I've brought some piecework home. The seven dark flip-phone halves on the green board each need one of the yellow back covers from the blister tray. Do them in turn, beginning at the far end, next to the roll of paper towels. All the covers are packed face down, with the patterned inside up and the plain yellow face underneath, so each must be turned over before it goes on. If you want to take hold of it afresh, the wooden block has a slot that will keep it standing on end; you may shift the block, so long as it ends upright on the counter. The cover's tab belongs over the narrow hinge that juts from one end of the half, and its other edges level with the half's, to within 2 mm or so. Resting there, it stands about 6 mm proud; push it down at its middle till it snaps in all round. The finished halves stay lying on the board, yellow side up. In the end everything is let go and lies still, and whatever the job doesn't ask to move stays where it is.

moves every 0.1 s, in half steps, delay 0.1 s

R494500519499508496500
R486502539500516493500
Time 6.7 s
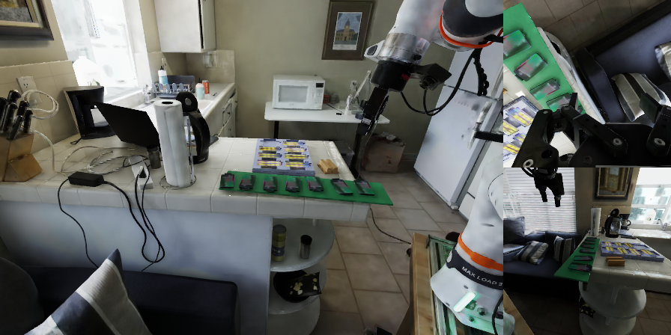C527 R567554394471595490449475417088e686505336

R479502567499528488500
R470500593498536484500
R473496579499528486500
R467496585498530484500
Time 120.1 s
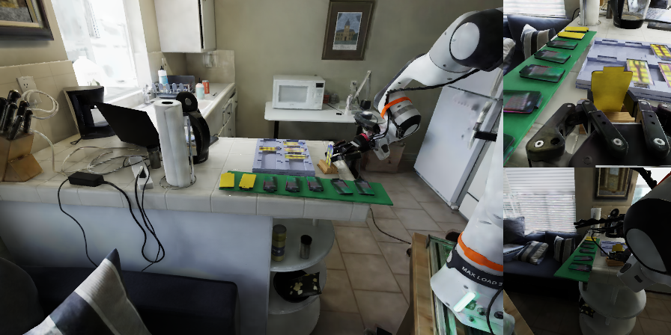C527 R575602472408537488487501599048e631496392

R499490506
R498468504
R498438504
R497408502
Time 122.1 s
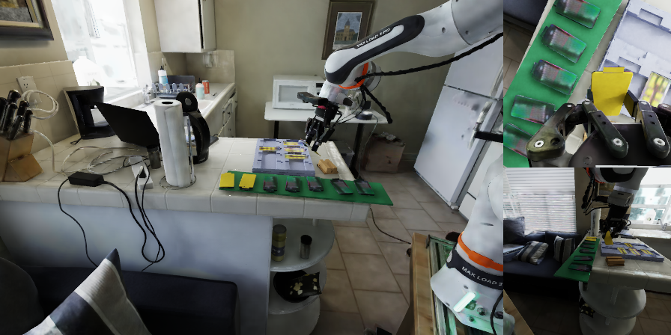C527 R553590462472595489468502595048e634491375

R444508491522482455490
R444508491523478456490
R446506490522474459490
R446504487524472461490
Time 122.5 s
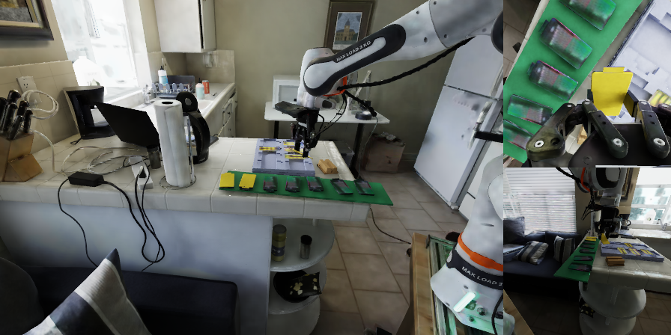C527 R544594458496600496455502590048e625493377

R448502486525468467490
R451500486527464469490
R455496485526460474490
R457494484526458479490
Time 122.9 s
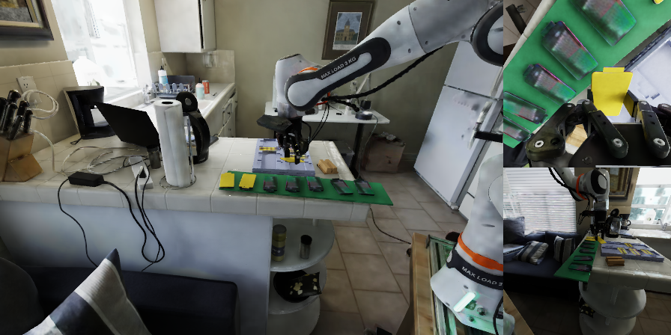C527 R536599453513599507439502579048e617495378

R461492486524456482490
R463490487522452486490
R466490487520448490490
R469492491520446493490
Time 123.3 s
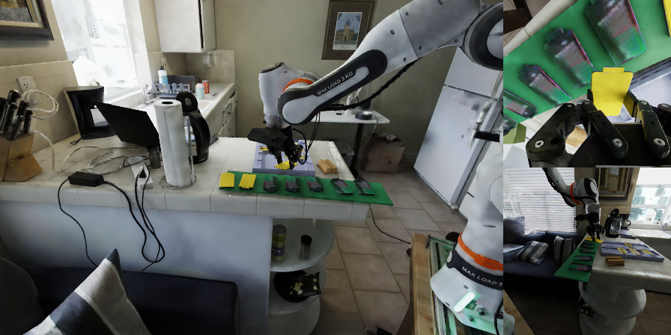C527 R531601449520596519425503566048e613496376

R481490494516460498490
R485492493513460501490
R488490494513460501490
R493486493512462503490
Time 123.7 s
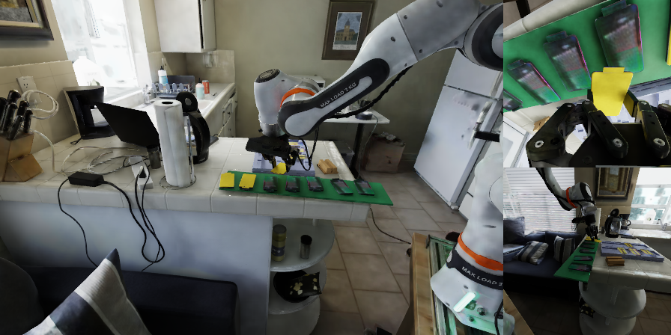C527 R527604447519594529412503547048e612497375

R493484487512460503490
R494480485512458503490
R497478485511460505490
R498478484511462505490
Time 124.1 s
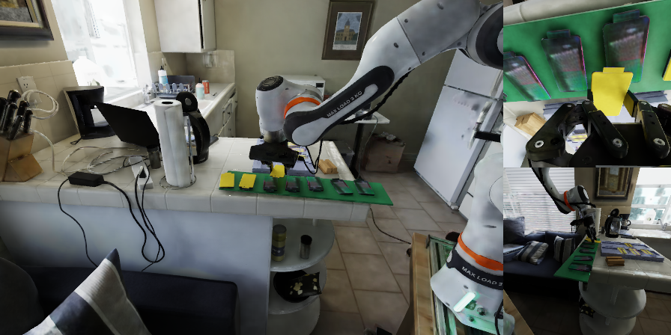C527 R525606447515592535405503532048e612496374

R499478486509462506490
R502476489506472505490
R505474489506480505490
R504470492506488505490
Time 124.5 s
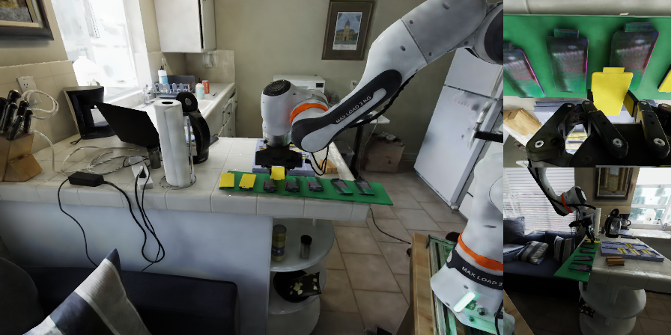C527 R524607445509591539401503517048e614495373

R504470495505490506490
R501472494505492506490
R501472494505492506490
R504476495504494505490
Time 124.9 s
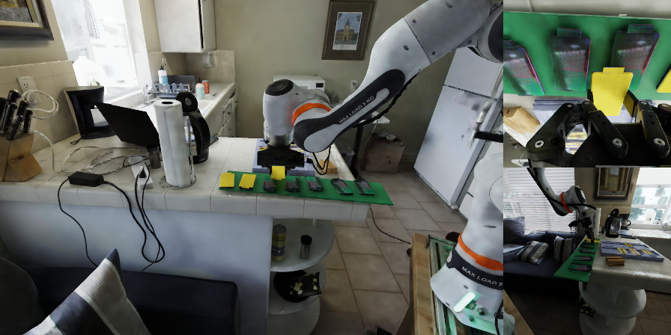C527 R524606445507591540401502514048e616495373

R505482496
R504492499
hold
R500504503
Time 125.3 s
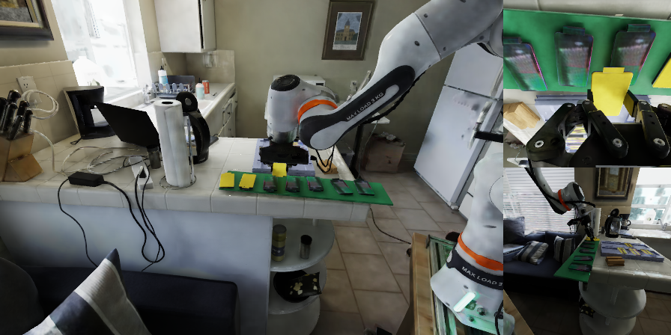C527 R524603444505591542401500512048e619493371

R498504504
R495504504
R495502504
R495502504
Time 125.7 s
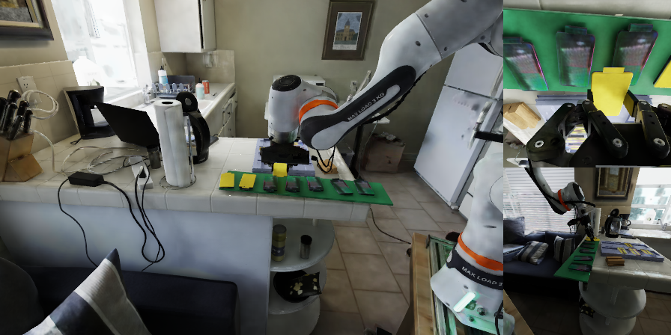C527 R525603444505591542401500512048e619493371

R495502504
R495502504
R495502504
R495502504
R495500504
R495500504
R497498502
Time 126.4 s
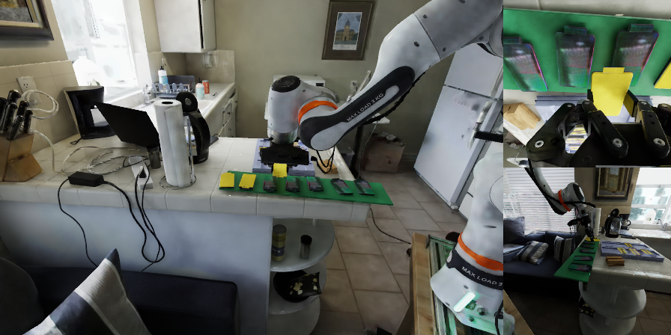C527 R525603444505591542401500512048e619493372

hold
hold
hold
hold
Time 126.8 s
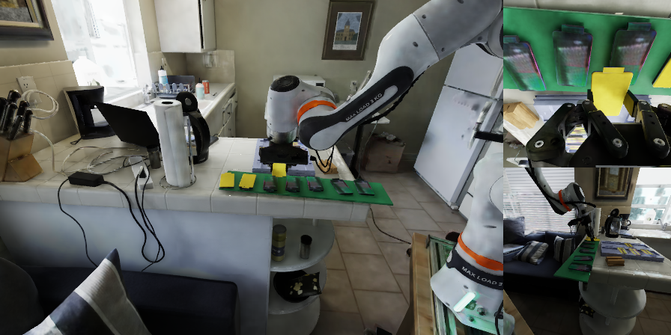C527 R524603445505591542401500512048e618493372

hold
R489502485
R477504475497502500490
R467508465
R465510458494504502490
R468512459493506500490
R481508470494506499490
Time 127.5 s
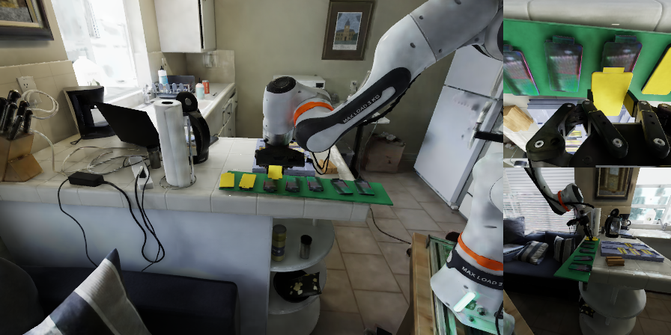C527 R520604441503591541400500509048e616494371

R486512478496508501490
R490516480496508501490
R493520480496508501490
R493520480496508501490
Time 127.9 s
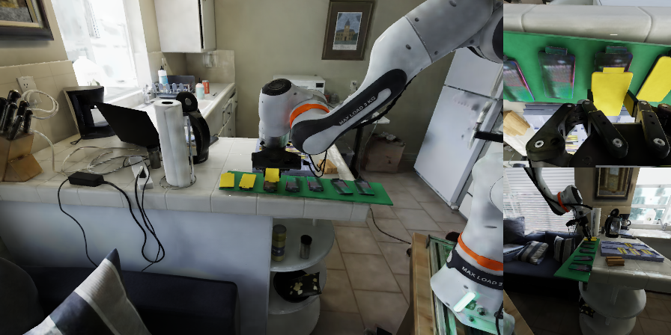C527 R518605439504591540400500509048e615495372

R493520483494508502490
R494520485494508502490
R493520487495506504490
R493514487495506504490
